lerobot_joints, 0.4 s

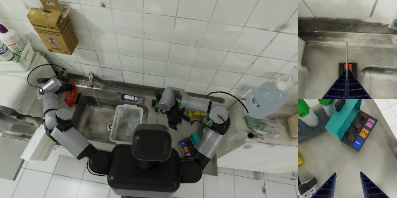R joints -119 -60 91 -109 -119 100 104, 269 -195 166, -24 -40 -88, -85 52 0, 45. L joints 80 140 52 -40 160 46 132, 542 573 137, 59 1 -81, -4 -100 -4, 3. Camera -109 -14 1239, 47 1 -88, 5 -100 1
{"right_j1.pos": -119.3, "right_j2.pos": -59.8, "right_j3.pos": 91.2, "right_j4.pos": -108.9, "right_j5.pos": -118.7, "right_j6.pos": 100.5, "right_j7.pos": 103.5, "right_grip.pos": 44, "left_j1.pos": 80.0, "left_j2.pos": 139.7, "left_j3.pos": 52.0, "left_j4.pos": -40.1, "left_j5.pos": 159.7, "left_j6.pos": 46.5, "left_j7.pos": 132.0, "left_grip.pos": 3}

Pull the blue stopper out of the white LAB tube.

{"right_j1.pos": -119.3, "right_j2.pos": -59.8, "right_j3.pos": 91.2, "right_j4.pos": -108.9, "right_j5.pos": -118.7, "right_j6.pos": 100.5, "right_j7.pos": 103.5, "right_grip.pos": 43, "left_j1.pos": 79.9, "left_j2.pos": 139.3, "left_j3.pos": 51.7, "left_j4.pos": -41.4, "left_j5.pos": 159.4, "left_j6.pos": 45.2, "left_j7.pos": 131.6, "left_grip.pos": 0}
